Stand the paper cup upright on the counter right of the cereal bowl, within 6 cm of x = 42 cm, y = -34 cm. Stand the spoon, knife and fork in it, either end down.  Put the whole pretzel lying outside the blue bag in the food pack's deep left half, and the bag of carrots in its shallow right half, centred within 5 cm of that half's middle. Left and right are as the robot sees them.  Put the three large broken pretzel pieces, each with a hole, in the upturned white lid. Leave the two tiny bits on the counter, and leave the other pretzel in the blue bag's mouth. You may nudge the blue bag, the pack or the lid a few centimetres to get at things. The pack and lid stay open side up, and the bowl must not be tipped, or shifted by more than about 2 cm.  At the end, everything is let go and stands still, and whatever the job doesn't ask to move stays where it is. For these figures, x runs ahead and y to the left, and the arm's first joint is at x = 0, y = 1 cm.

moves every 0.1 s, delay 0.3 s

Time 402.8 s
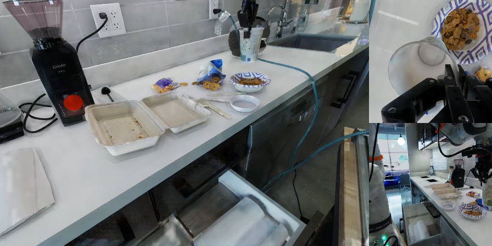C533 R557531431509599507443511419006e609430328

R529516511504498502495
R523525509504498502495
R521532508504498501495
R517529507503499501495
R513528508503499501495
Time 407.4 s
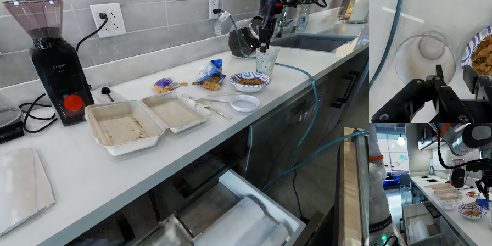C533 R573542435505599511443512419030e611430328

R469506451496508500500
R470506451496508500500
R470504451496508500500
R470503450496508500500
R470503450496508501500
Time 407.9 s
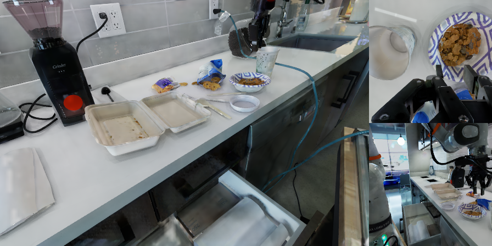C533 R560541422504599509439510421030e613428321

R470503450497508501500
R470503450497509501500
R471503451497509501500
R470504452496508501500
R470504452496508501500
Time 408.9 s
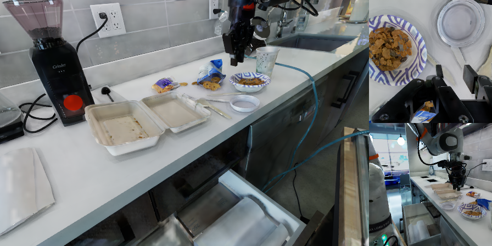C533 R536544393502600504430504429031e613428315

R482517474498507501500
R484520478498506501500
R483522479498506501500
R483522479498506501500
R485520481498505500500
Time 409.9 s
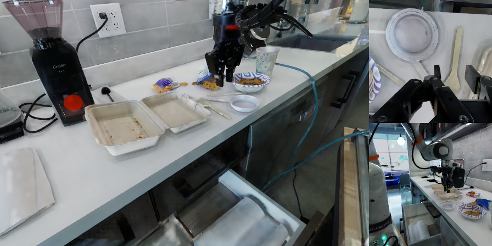C533 R525553378500600501424501435035e609428316

R492513487499504500500
R492513487499504500500
R493511489499504500500
R494509491499503500500
R495507492499503500500
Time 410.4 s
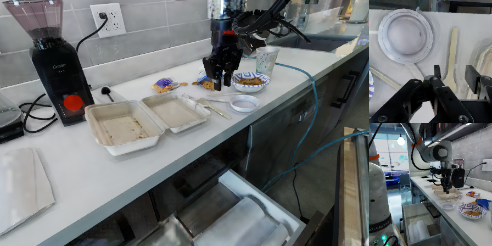C533 R523556376500600501423501436035e607428317

R496505493499503500500
R496505493499503500500
R496505493499503500500
R496505493
R497504495
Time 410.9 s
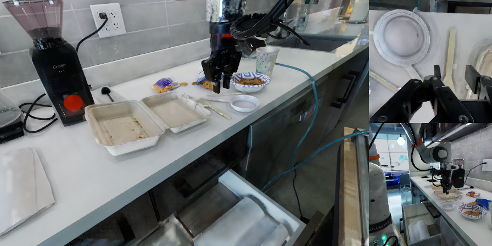C533 R523557376500600501422501437035e607429318

R499502497
hold
hold
hold
hold
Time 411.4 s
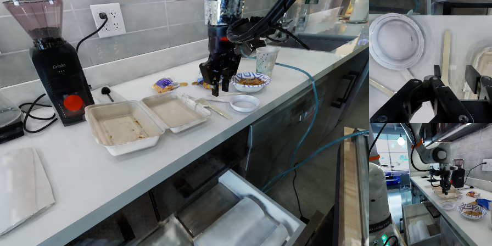C533 R522558374500600500421500438035e606429318

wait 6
R503507498500500500493
R505516496500500500493
R507527493500500500495
R506533492
R504530493
R501528495
R499524497
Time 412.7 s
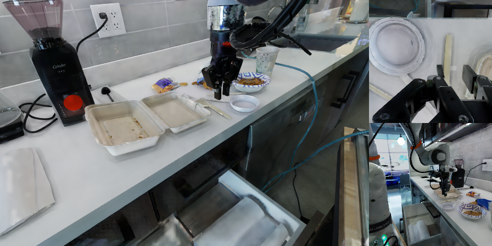C533 R524563373499600501421500438028e605429319

R498521498
R498516499
R498513499
R497512500
R498511500
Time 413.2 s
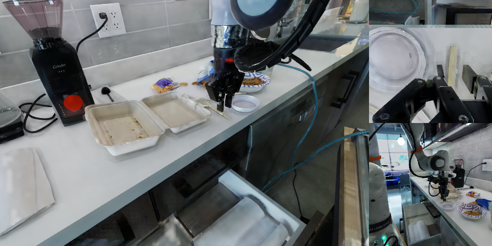C533 R525571371499600500421499439028e601430322

R498512500
R498512500
R498511500
R498510500
R498510500
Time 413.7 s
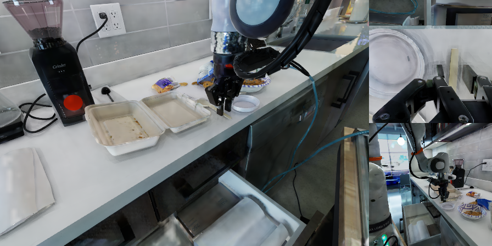C533 R524574371499600500421499439028e599430323

R499508500500500499472
R499507500500500499472
R499508500500500499475
R499508500500500499484
R499508499500500499489
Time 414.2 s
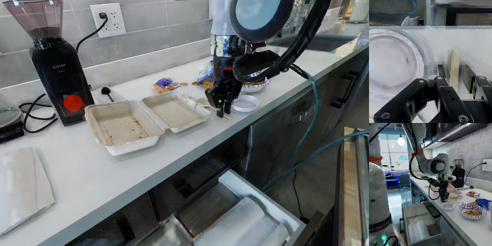C533 R524574371499600500421499439017e599431324

R499508499500500499490
R499508499500499499490
R499508499
R499508499
R499508499
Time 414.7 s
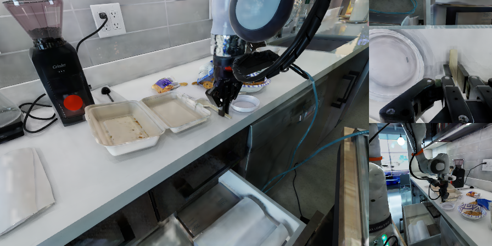C533 R524574372499600500420499439011e600430322

R499508499
R499508499
R499508499
R499508499
R499508499
R499508499
R499508499
R499508499
R499508499
R499508499
R499508499
R499508499
R499508499
R499508499
R499496499
R499485499
R500464501500499498490
R502444502500498497490
R512434512498494491490
R521432521496490486490
R530440531494485482490
R535449539493484479490
R536456543493483478490
R535459543492483477490
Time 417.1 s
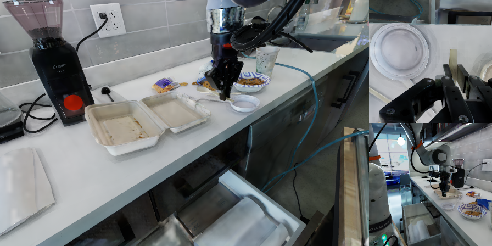C533 R528556376511599497426506433011e604429320

R532461543492482477490
R531461544491482477490
R531461544491483476490
R531460545491483476490
R531459545491483476490
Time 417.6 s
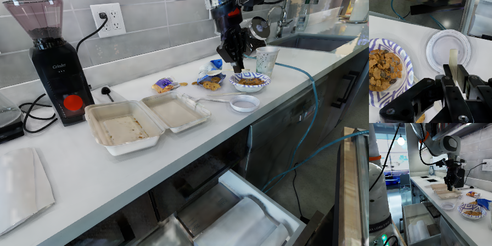C533 R540544388534594494442516421011e602430323

R531458545491484476490
R532458545491484477490
R533459545491484477490
R533462544491485477490
R533464543491486478490
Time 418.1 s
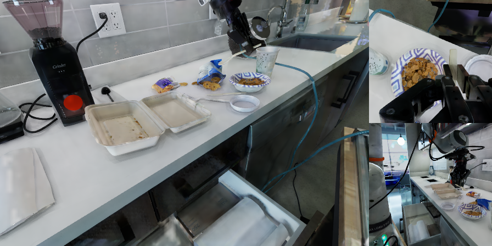C533 R551532402559581497465522409011e595433331

R525471534493490482490
R525473534493490483490
R528473535493490482490
R525475530493491484490
R527476532493491483490
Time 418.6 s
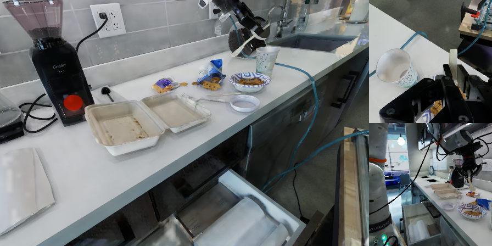C533 R561524415576565503486521403011e589437337

R529476535493490482490
R526477531494492484490
R528477533494492484490
R530475534494491482490
R527476530494492484490
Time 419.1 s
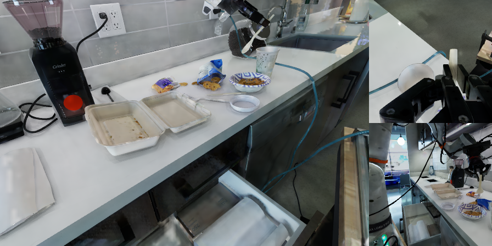C533 R571520427586549512505515401011e586440341

R529476531494492483490
R531476533494491482490
R528478528495492484490
R526495524495493486490
R523511521496494488490
